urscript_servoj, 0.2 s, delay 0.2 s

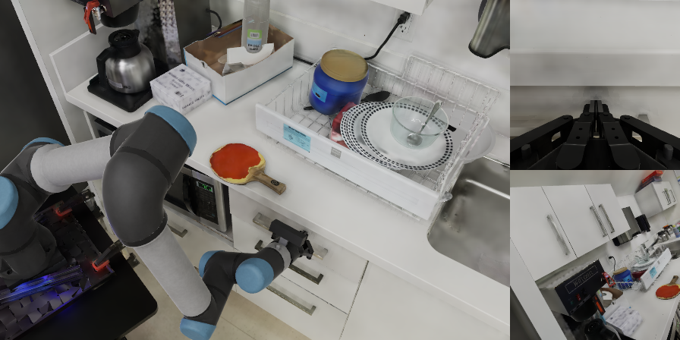R joints -240 -30 103 -185 -33 -64, 608 -376 -76, 83 23 -51, 27 -96 0, 1. Camera 43 -837 1016, 43 50 -75, 76 -65 0
servoj([-4.1915, -0.5236, 1.7918, -3.2371, -0.5779, -1.1089])
rq_move(252)

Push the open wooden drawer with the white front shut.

servoj([-4.1887, -0.5162, 1.7885, -3.2406, -0.5770, -1.1050])
rq_move(254)
